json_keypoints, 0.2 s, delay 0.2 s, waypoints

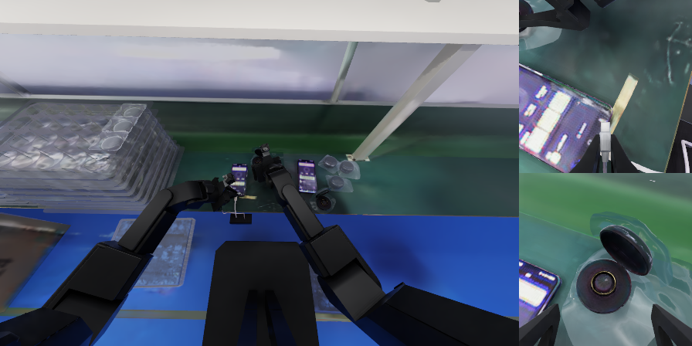R 558 13 50, 74 31 -60, 38 -92 0, 71. L 422 117 42, 29 -64 -71, -91 -42 0, 8. Base. Camera 218 26 569, 49 0 -87, 1 -100 1
{"right": {"points": [468.7, -23.7, 121.4, 540.2, 54.8, 49.4, 574.9, -29.0, 49.7]}, "left": {"points": [387.0, 194.0, 127.1, 409.6, 111.5, 41.7, 434.9, 123.1, 41.8]}, "base": [0.0, 0.0, 0.000]}

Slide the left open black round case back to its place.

{"right": {"points": [485.6, -15.9, 111.8, 555.9, 64.5, 40.4, 591.6, -19.9, 39.2]}, "left": {"points": [386.9, 194.9, 126.1, 413.2, 113.5, 41.4, 431.4, 121.8, 41.5]}, "base": [-0.4, 0.1, 0.000]}
